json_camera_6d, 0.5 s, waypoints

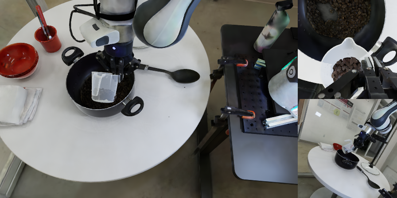R -94 -64 674, -13 60 79, 97 23 -2, 7. Camera 775, 0 -45 -89
{"arm": {"position": [-0.094, -0.064, 0.674], "rotation": [0.188, -0.768, 0.613, 0.974, 0.225, -0.017], "gripper": 0.007}}

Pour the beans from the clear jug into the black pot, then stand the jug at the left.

{"arm": {"position": [-0.118, -0.065, 0.677], "rotation": [0.200, -0.775, 0.599, 0.974, 0.225, -0.034], "gripper": 0.000}}
